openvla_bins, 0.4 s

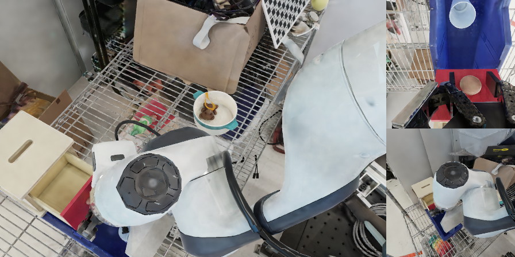R -186 154 684, -41 27 87, -50 73 -46, 52. Camera 847, 0 -54 -84

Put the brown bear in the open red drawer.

152 120 104 128 128 128 149
